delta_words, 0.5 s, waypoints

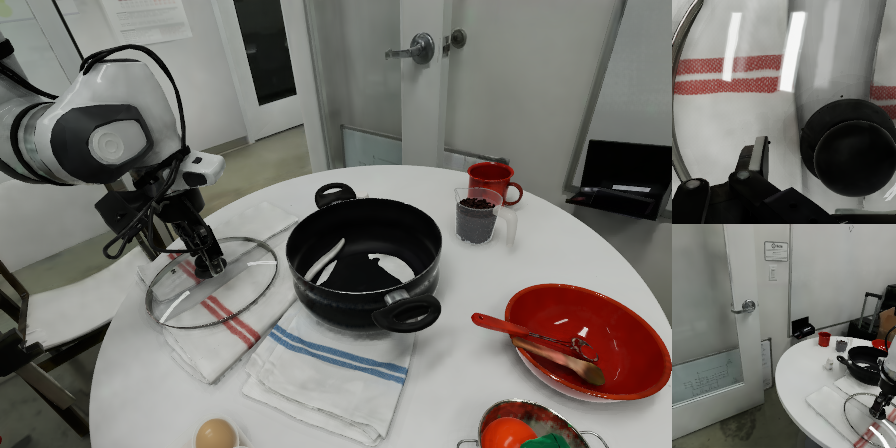R -283 368 463, 1 100 -1, -71 1 71, 87. Camera 418, -7 55 83, 99 12 0

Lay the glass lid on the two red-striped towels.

R left 14 up 107 near 9 tipaway 0 open 1
